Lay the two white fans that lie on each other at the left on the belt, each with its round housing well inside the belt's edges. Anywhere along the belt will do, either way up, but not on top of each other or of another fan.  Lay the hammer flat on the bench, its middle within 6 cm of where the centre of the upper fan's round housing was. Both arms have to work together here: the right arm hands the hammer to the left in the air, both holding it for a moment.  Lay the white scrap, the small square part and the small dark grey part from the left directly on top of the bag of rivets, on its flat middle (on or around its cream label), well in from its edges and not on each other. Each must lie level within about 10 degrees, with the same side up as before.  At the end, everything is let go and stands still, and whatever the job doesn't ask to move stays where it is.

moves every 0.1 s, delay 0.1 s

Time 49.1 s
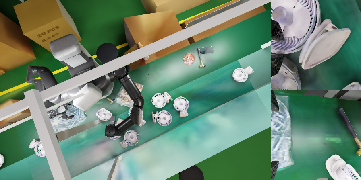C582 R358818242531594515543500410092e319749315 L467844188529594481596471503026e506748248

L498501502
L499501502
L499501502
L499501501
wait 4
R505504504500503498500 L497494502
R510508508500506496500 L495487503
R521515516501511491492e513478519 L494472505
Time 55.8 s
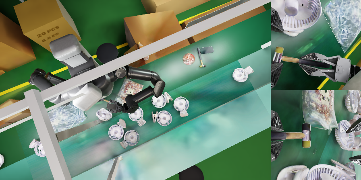C582 R417849267581552471465502406019e313751306 L437824253434574511516500599060e543754300

R499466470497484499490
R503468485499492499490
R502476491
R502486498
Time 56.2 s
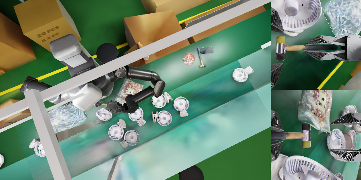C582 R416839257585551486484500401019e303748292 L437824253434574511516500599060e543754300

R502493500e501497505
R501498501e502500505
R501498499
R502498499
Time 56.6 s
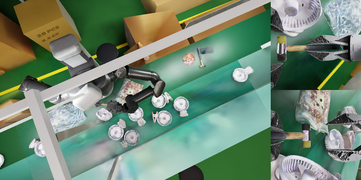C582 R416837257585551487484500401019e303746293 L437824253434574511516500599060e543754300

R502498500
R501498500
R501498500
hold
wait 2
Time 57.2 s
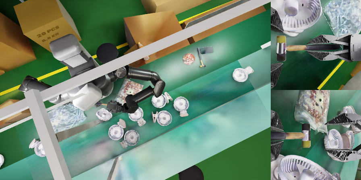C582 R416837257585551487484500401019e303746293 L437824253434574511516500599060e543754300

hold
L494505502500500498495
L488510503500500497495
L476515506499500497484
L471521508499500496487
L473519510500501497488
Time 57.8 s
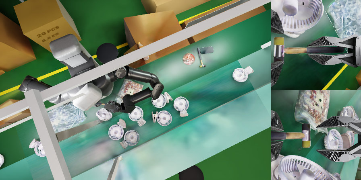C582 R416837257585551487484500401019e303746293 L433830253438578509514501599051e540758294

L479515508501501499494
L485513505
L488513504
L493508503500501500460
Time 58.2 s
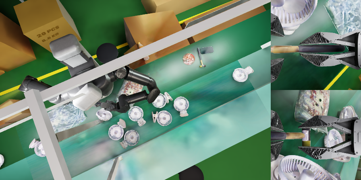C582 R416837257585551487484500401019e303746293 L425836255439579509515500599043e535763288

L497503502500501500460
L498500501500500500468
L498500500500500501487
L498500500500500501488
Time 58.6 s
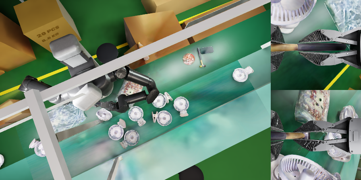C582 R416837257585551486484500401019e303746293 L424837256440579510516500599013e534765288

L498499500500500501488
L499499500500500500488
hold
hold
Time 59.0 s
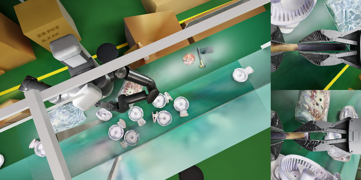C582 R416837257585551486484500401019e303746293 L424837256439579510516499599013e534765288

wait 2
R501500500500500500528
R501500500500500500528
R500500500500500500525
R498503498499501500511
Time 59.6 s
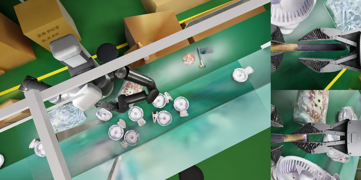C582 R417836257586550487485501401040e303746293 L424837255439579510516500599013e534765287

R498502498
R498503499
hold
hold
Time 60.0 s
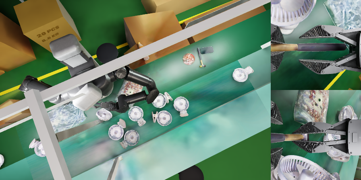C582 R417836257586550486484500401046e303745293 L424837255439579510516500599013e535764288

R495497500 L507498500
R491493501 L514495498
R482487504 L528491494
R476483506 L538487492499499500490
R472482507 L553488493499495500490
